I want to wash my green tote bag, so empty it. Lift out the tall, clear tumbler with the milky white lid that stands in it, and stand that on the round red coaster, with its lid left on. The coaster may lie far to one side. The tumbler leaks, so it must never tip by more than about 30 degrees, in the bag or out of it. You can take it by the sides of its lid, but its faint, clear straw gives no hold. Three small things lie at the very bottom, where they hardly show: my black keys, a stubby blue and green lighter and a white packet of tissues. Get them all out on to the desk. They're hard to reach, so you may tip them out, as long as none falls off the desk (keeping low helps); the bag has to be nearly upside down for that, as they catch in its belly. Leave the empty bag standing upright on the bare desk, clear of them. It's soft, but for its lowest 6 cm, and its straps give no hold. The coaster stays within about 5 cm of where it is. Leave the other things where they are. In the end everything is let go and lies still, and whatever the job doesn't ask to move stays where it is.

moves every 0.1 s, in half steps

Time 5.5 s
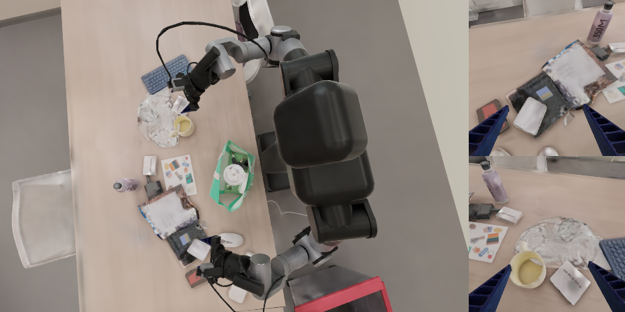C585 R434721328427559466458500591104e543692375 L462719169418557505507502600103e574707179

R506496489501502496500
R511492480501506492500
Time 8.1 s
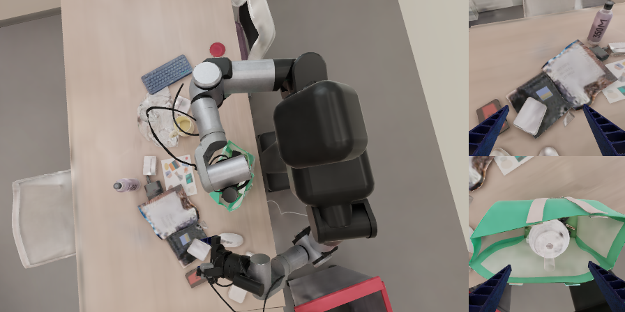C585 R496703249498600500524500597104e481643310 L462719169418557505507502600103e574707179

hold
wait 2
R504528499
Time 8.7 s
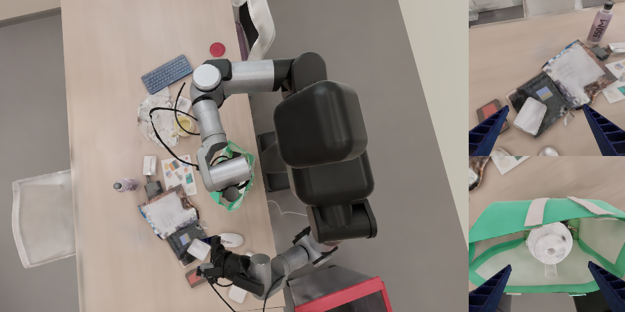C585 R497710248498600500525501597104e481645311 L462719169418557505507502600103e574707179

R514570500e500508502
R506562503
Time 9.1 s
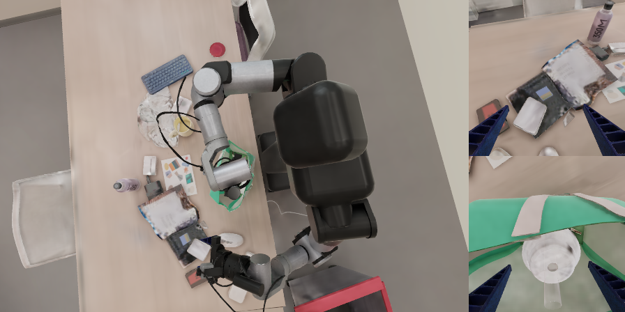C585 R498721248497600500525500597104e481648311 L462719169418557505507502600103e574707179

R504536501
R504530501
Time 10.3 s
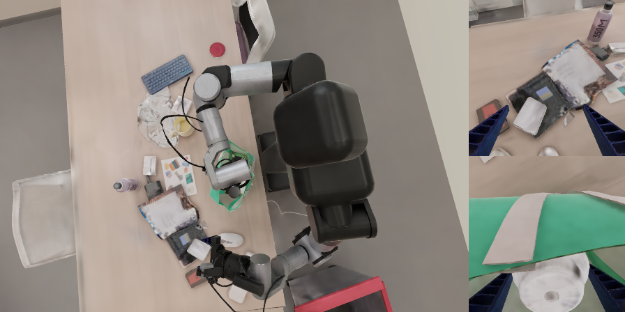C585 R498731248498600501525500597092e481654311 L462719169418557505507502600103e574707179

R500502500500500500460
R500502500500500500460
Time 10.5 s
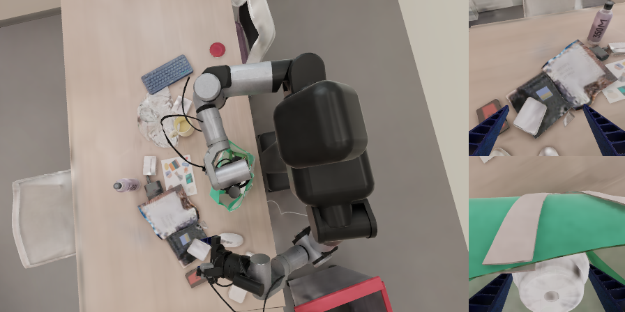C585 R498731248498600501525500597092e481654311 L462719169418557505507502600103e574707179

R500502500500500500460
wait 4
R500486500 L504502503503498496500
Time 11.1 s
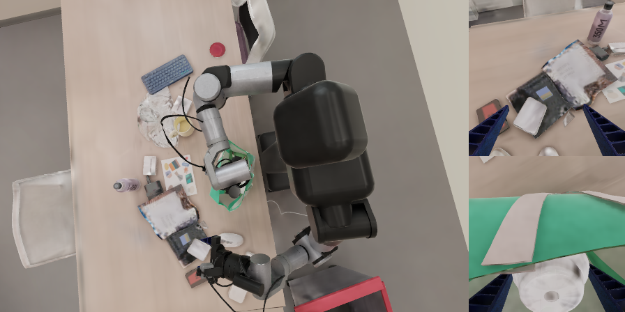C585 R498731248498600501525500597092e481654311 L462719169418557505507501600103e574707179

R500470500 L505502507505494493500
R498436498 L510502514510490485500
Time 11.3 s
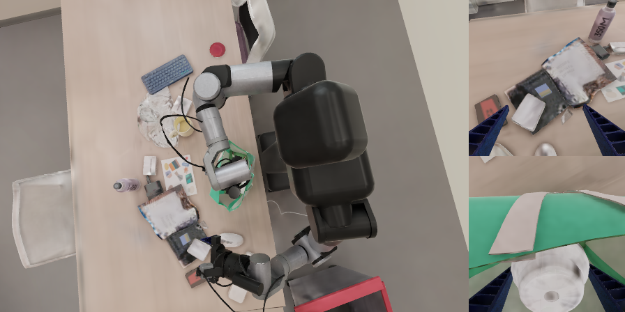C585 R498728248498600501525499597092e481652311 L463720170420560504504498600103e573707179

R496412497 L513502520515486480500
R494396497 L515502521516484476500
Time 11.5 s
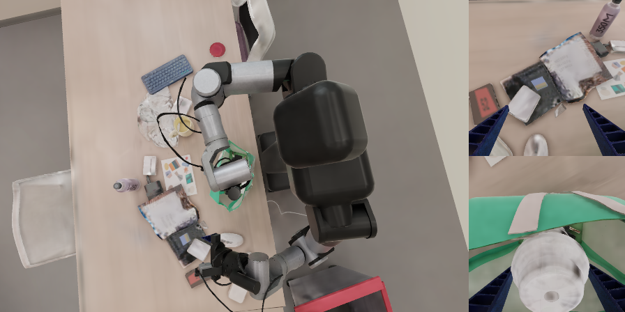C585 R498719249498600501525499597092e481647311 L465721172425566504497491600103e569707178

R494390499 L517502523518484475500
R491384503494506499490 L517502523518482475500
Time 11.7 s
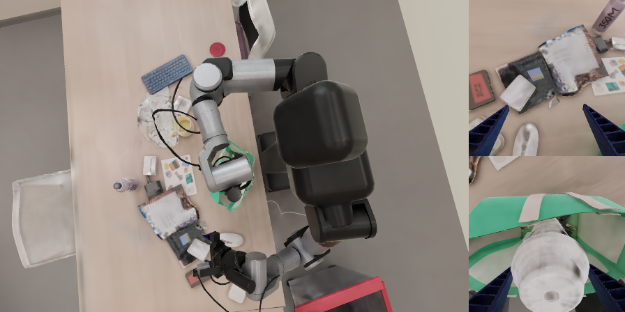C585 R498708249499600501525499597092e481641311 L467721174432573504489485598103e565706177

R489382506491508494490e505420531 L517504523518482475500
R486382510491510494490e510418538 L517506523518484475500e470470463
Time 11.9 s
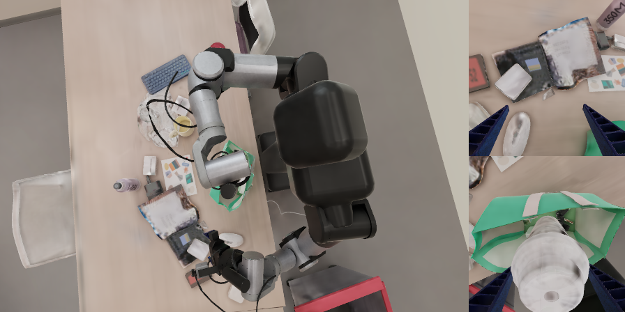C585 R498696250502600498528501596092e481634315 L469722176439579505481479596103e560704175

R484380510489512494490 L517506523518484475500e475464455
R487382520489512492490 L519510519517482472500
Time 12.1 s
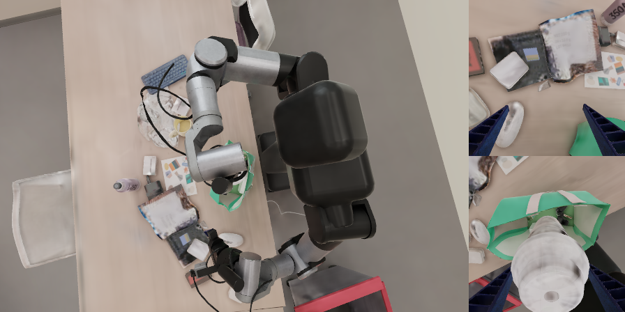C585 R496684252504600495532503595092e482628318 L471723178446584506472475593103e558701171

R484384526489512492490 L519510523519482473500
R481406554491514494490e521444568 L517510523518484475500e471472477
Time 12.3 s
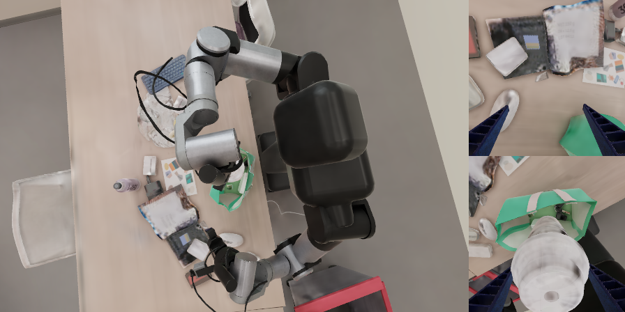C585 R495674255507599491537505593092e484623323 L473724181454588509463472589103e554699170

R479426578494516497490e526448589 L516510525520482475500e484460463
R476462601500514500490 L519512517519482473488
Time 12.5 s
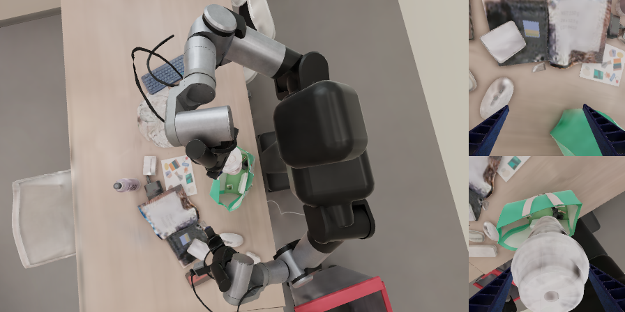C585 R492667264508599490542506590092e486619333 L475725183462591513455469584101e552695166

R480488610502512502490 L517512519519482473488
R481502616504512503490 L517512519519482473479e484466475
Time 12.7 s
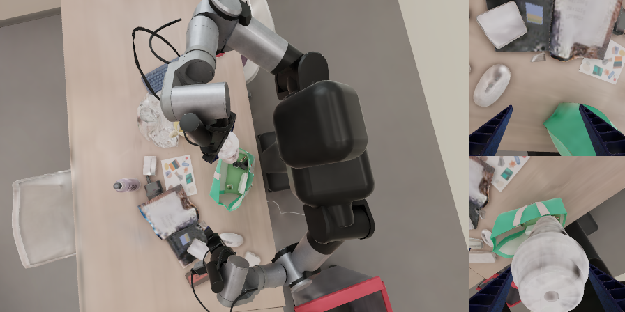C585 R490667273507599490545506589092e488619341 L477726185468593516448468579093e551693165

R483504615504510501490e548492603 L518514517519482473485e485468477
R484510613502512500490e559490601 L516514517518482475479
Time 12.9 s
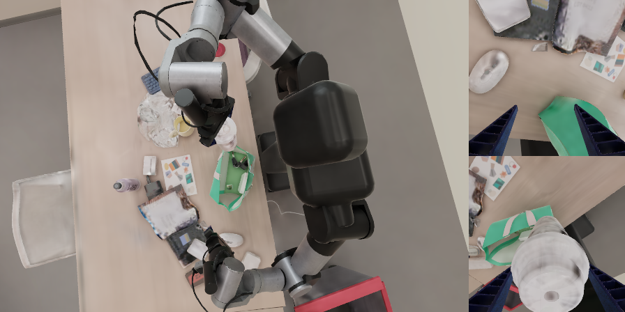C585 R489667285506599491548505587092e492619351 L479727187476595521440468573079e549689163

R484514613504514503490 L515514519518482475486
R488520613504514501490 L517516521521482473479e487480490
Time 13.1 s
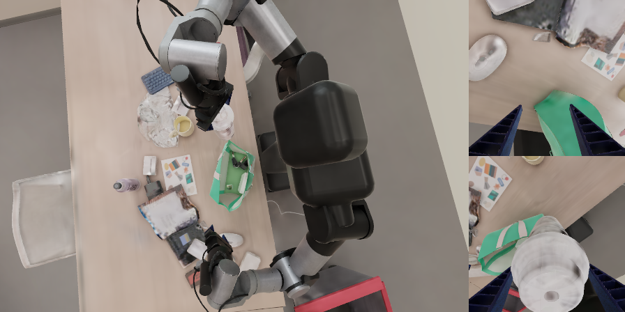C585 R487669296505600491553505585092e498618361 L480728189483595526432469567067e547689163

R490524614504512501490 L518516517519482473485e490478488
R490530612504512501490 L518516517519480473478
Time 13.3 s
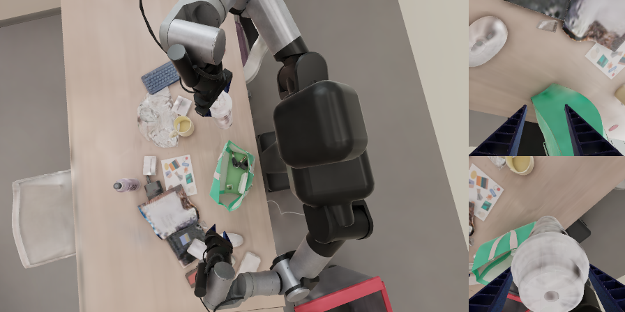C585 R485672311504600493557504582092e507620371 L483730191492594534423473558050e546686161

R492534610504514501490 L515516519521480473485
R493540608502514500490 L515518519521482473479
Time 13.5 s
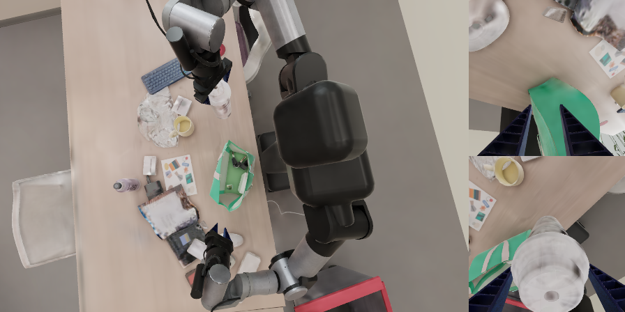C585 R484676322503600494561503579092e515621377 L484732193498592540417476551037e545686162

R495542609502514500490 L513520518519482473485e491482492
R495544609504514501490 L513520518519482473478e491480491
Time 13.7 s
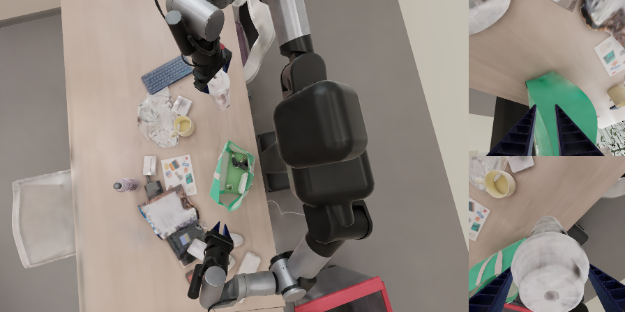C585 R483680333503600494564503577092e523621382 L486734196504588547412481544024e544685162

R495546607504514501490 L514522514519480473485
R497546607502514500490 L516542527518482475489
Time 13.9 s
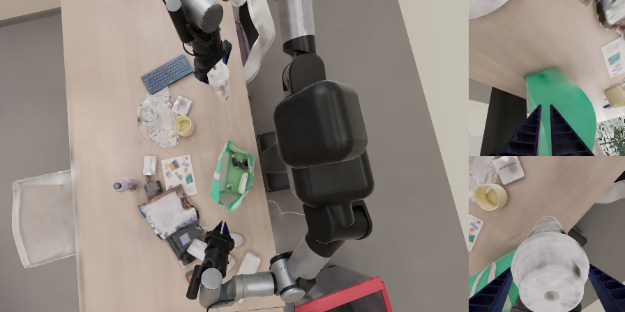C585 R482685344502600495567502574092e530621384 L487736197509584553408487536013e543685162

R497544607502514500490 L520562540518484477500
R495544607504516501490 L520574542516486478500e502514511
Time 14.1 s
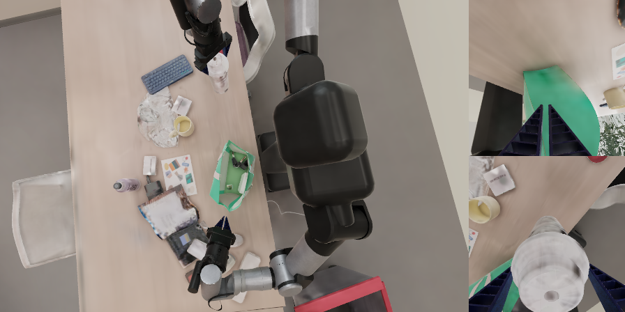C585 R482688352501600496569502572092e534620385 L488741201511581557406490532010e542688164

R495544607504516501490 L517578535511488482500e497508508
R495544609502516500490 L513568522506492487500
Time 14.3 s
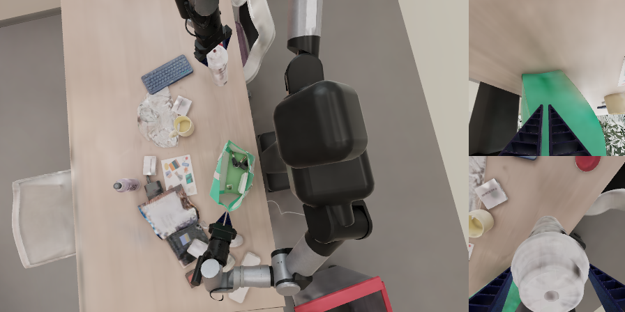C585 R481694365501600497574501568092e538620386 L490750205514577562404496527009e542689165

R495544609502516500490 L508554524508494489500
R494544611504514503490 L505536517505494493500
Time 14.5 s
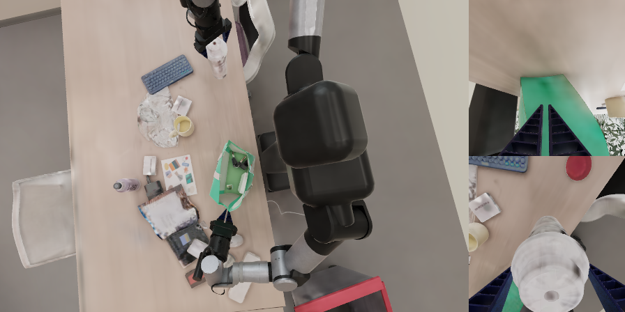C585 R480699376500600498577501564092e540620386 L491755207515575564403498525009e541691167

R494544611504514503490 L502524511503496494500
R494544611504516501490 L501512504e495490493
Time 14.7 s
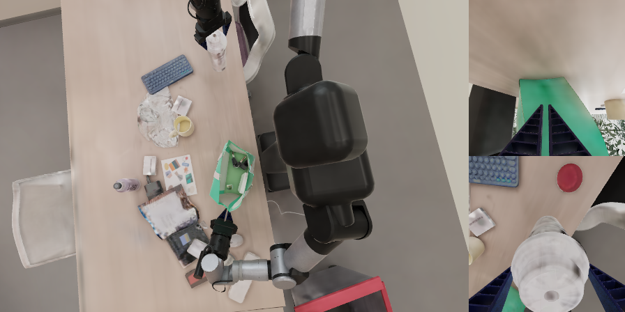C585 R479703388499600500579501561092e539620386 L491757208515574566403500523009e541691168

R495544609502516500490 L502506502e496484487
R494542598502514500490 L503502496
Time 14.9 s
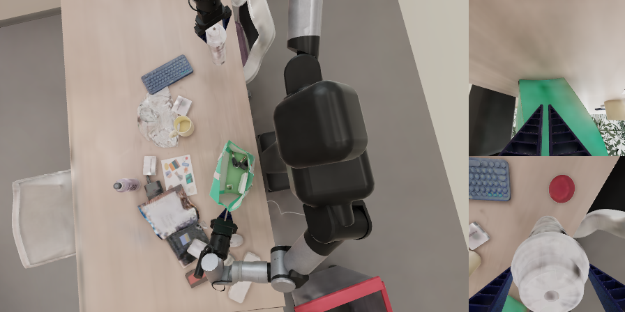C585 R479707395499600500581501558092e537621386 L491757208516574565403500523009e540689167

R495538594504514501490
R494530576502510502490
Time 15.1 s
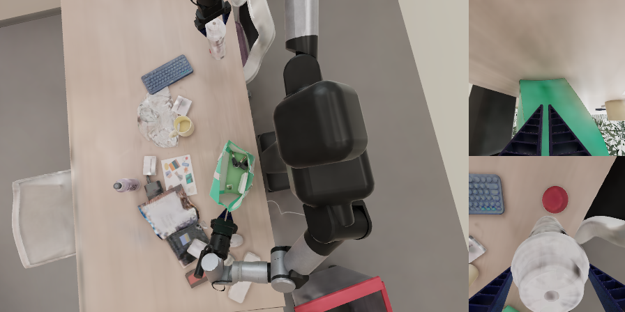C585 R478712407499600501584500554092e533624386 L491757208516574565403500524009e540689167

R497524566502510502490
R497518546502508500490
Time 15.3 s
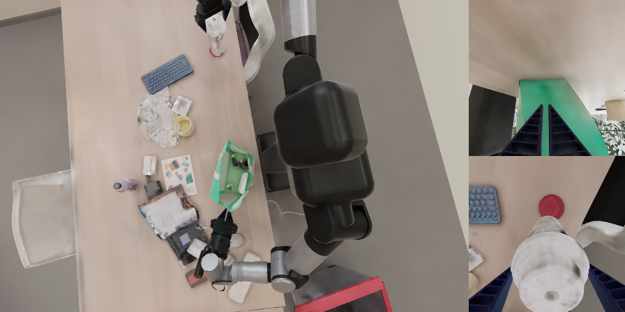C585 R478714412498600502585501552092e531625386 L491757208516574565403500524009e540689167

R499512534
R497504516 Le497490491
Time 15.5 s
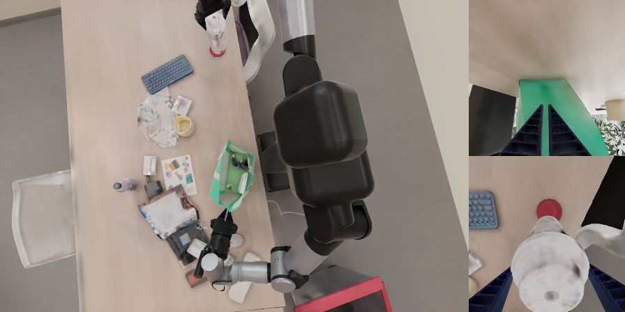C585 R477715416499600502586500551092e529626386 L491757208516574565403500523009e540689166

R499500506 Le497490491
hold
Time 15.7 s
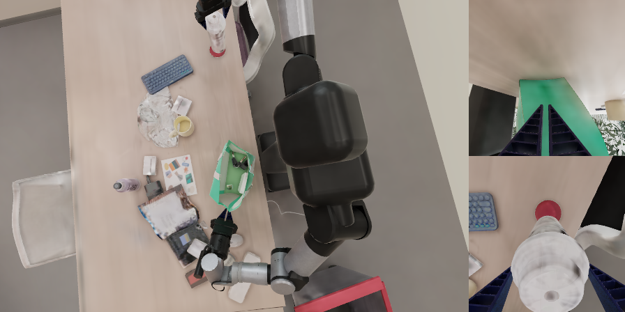C585 R477715416499600503586500551092e529626386 L491757208516574565403500524009e540688166

hold
hold
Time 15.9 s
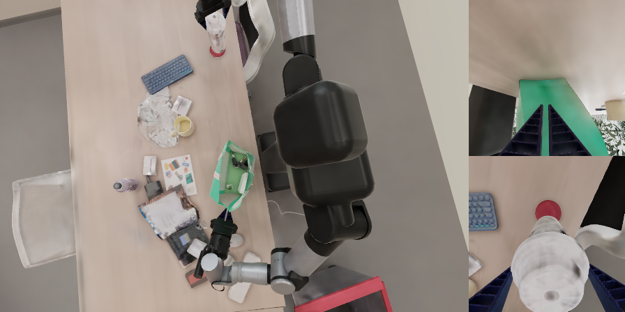C585 R477715416499600503586500551092e529626386 L491757208516574565403500524009e540688166

hold
hold
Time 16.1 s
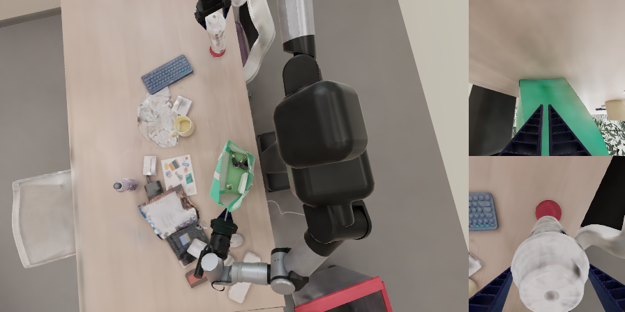C585 R477715416499600502586500551092e529626386 L491757208516574565403500524009e540688166

hold
hold
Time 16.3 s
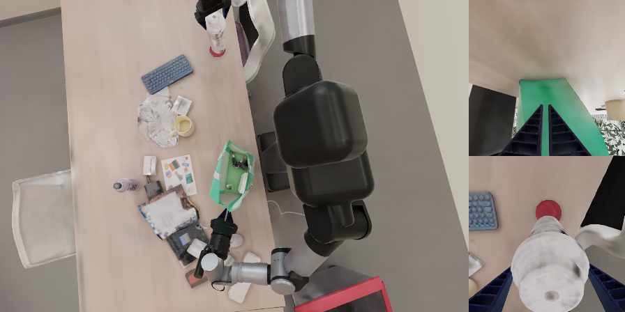C585 R477715416499600502586500551092e528627386 L491757208516574565403500524009e540688166

R494520511
R489540520
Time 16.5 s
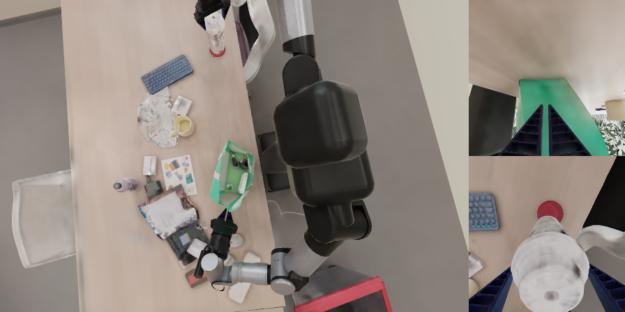C585 R476718417498600502586501551092e527628386 L491757208516574565403500524009e540688166

R492550527
R494542527
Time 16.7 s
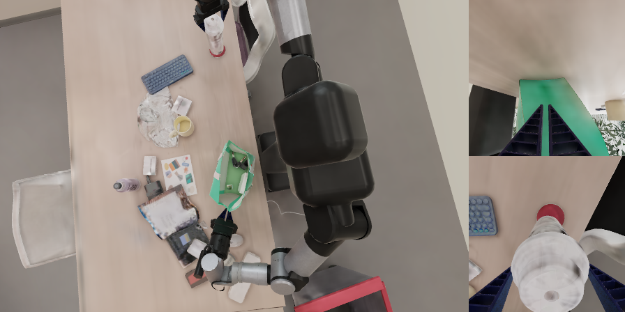C585 R475723419498600502586501551092e523631385 L491757208516574565403500524009e540688166

R496532522
R497528516
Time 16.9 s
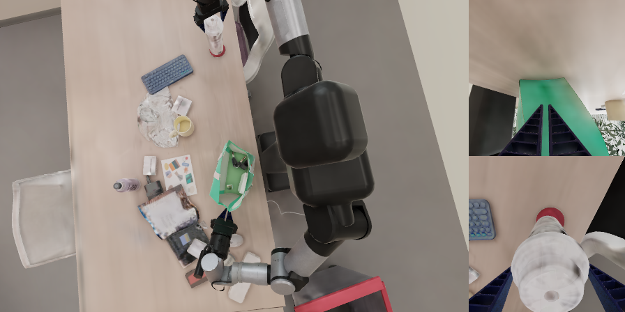C585 R474725420498600502586500551092e521633385 L491757208516574565403500524009e540688166

R498524512
R501522508
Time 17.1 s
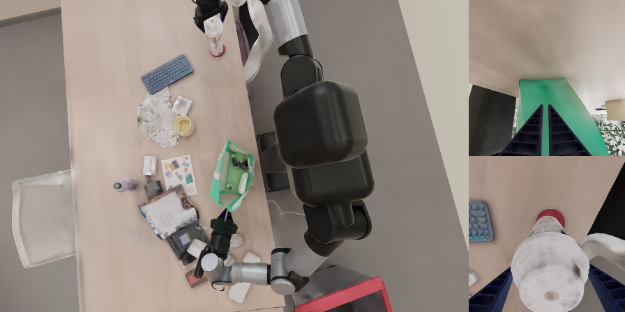C585 R474728421498600502586500551092e519635384 L491757208516574565403500524009e540688166

R501514508
R501512504
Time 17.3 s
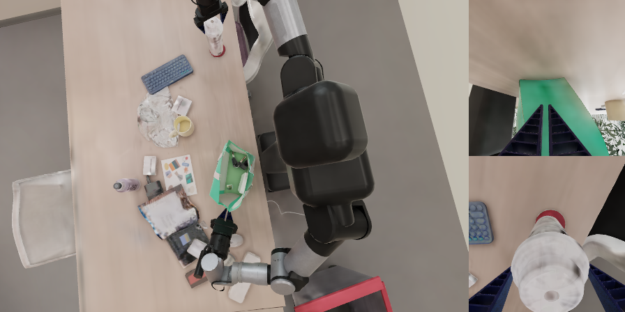C585 R474729421498600502586500551092e518636384 L491757208516574565403500524009e540688166

R501512504
R504514503
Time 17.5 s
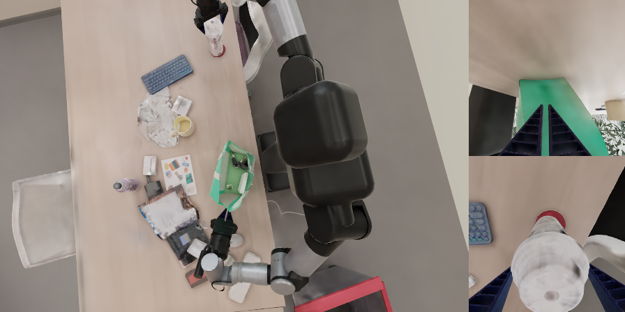C585 R474730422498600502586500551092e518637384 L491757208516574565403500524009e540688166

R504510503
R504510503
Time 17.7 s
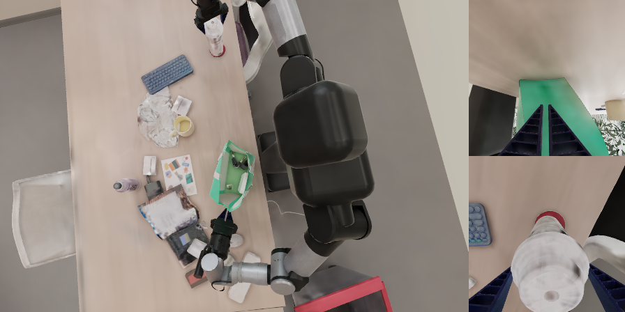C585 R474731422498600502586500550092e518637384 L491757208516574565403500524009e540688166

R502512500
R502508502500500500514
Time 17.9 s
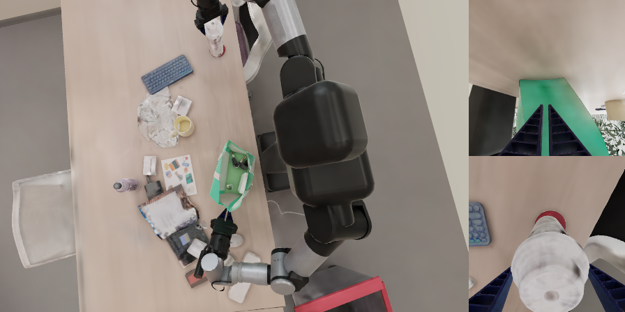C585 R474732422498600502586500551092e518638384 L491757208516574565403500524009e540688166

R502502502500500500512
R502500502500500500511
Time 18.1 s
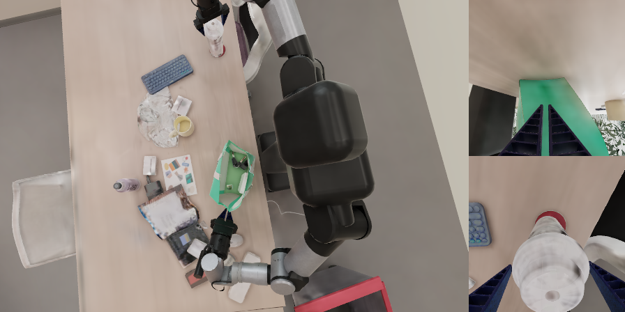C585 R474732422498600502586501550102e518638384 L491757208516574565403500524009e540688166

hold
hold
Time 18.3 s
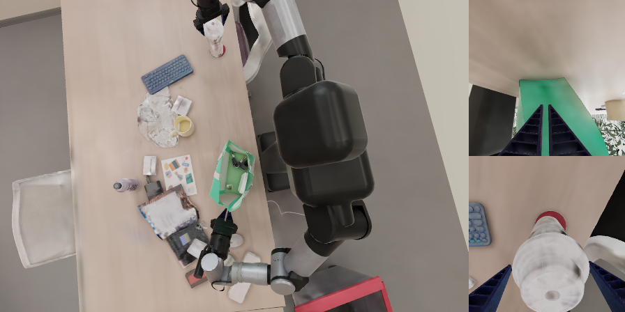C585 R474732422498600502586501550103e518638384 L491757208516574565403500524009e540688166

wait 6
R502488498
R503476496
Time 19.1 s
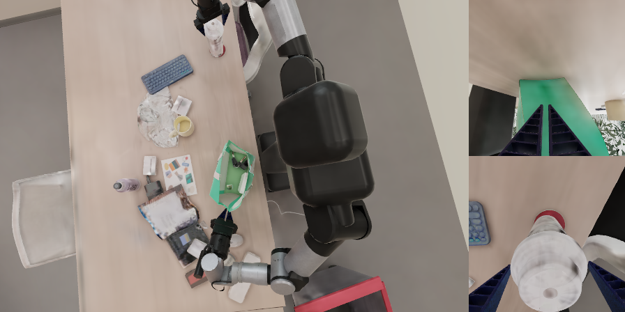C585 R475731422499600502586500551103e518637384 L491757208516574565403500524009e540688166

R504448488
R505428481
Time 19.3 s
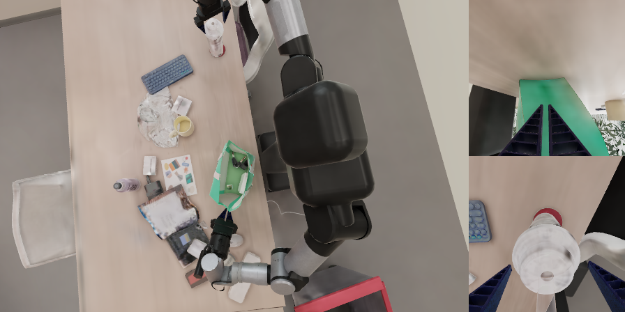C585 R476725421499600502587499550103e522633385 L491757208516574565403500524009e540688166

R520428453496504501500
R532440426492506501500
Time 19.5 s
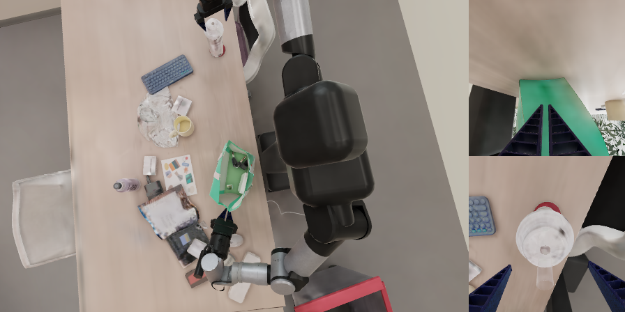C585 R479718416499600501588500547103e528627386 L491757208516574565403500524009e540688166

R540468401490506500500
R540488391490506500500
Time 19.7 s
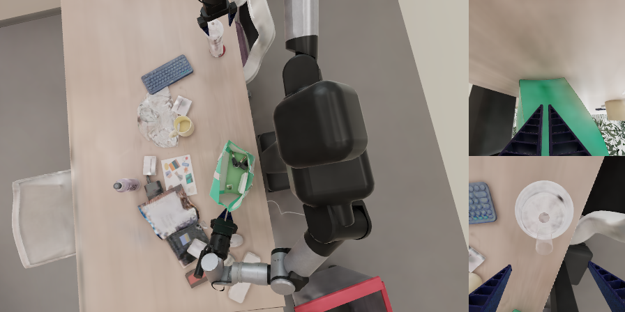C585 R483716406499600498590502544103e536623386 L491757208516574565403500524009e540688166

R533508384484510499500
R525518384480516499500
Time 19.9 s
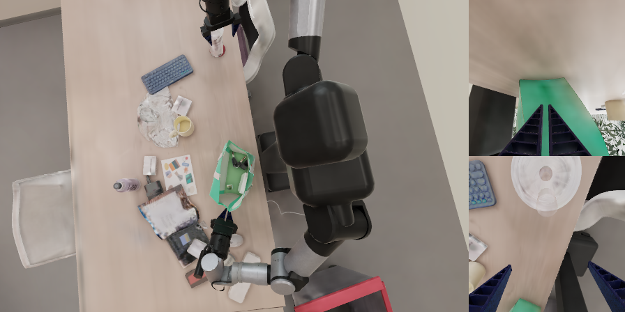C585 R486717395499600491592504539103e541621386 L491757208516574565403500524009e540688166

R522528386480518499500e515480494
R520532390480518499500e507482493
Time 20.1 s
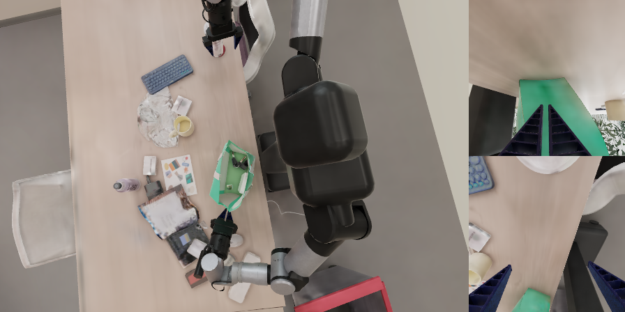C585 R488720383499599484594507532103e542619386 L491757208516574565403500524009e540688166

R522534390482518497500
R520534390482518497500
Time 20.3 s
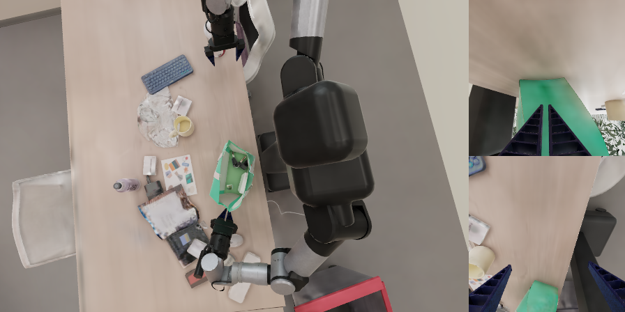C585 R489724372498598478596508525103e542618386 L491757208516574565403500524009e540688166

R520534388480516497500
R520536388480516497500
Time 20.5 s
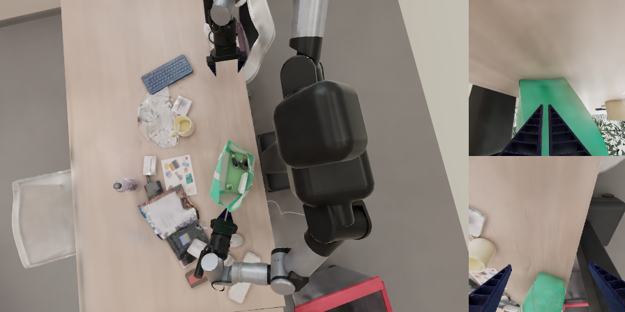C585 R491727361497596472598509518103e542618386 L491757208516574565403500524009e540688166

R520536386480518497500
R522534386481518495500
